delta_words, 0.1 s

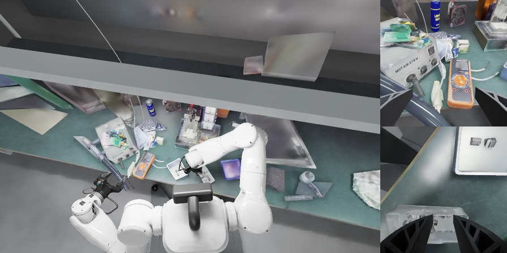R 14 1174 337, -1 100 0, -49 0 87, 25. L -439 1061 274, 24 58 78, 96 -1 -29, 90. Camera 1273, -2 87 49, 100 2 0

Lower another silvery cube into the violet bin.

R right 52 down 11 near 1 tipaway 0 open 1
